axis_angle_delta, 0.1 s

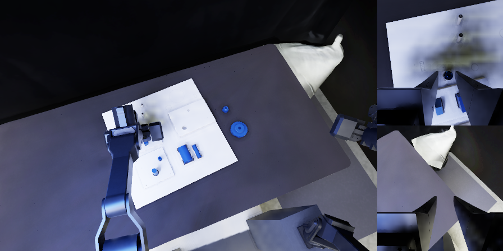R 228 -442 188, 44 -37 -82, -64 -77 0, 28. L 510 170 34, 49 -8 -87, -16 -99 0, 27. Camera 172 98 799, 36 -13 -92, -35 -94 0

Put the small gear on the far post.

right position: 0.0 0.0 0.0; gripper: 2.8
left position: 0.0 0.0 1.5; rotation: -0.31 -0.60 -0.74 0.1; gripper: 3.0
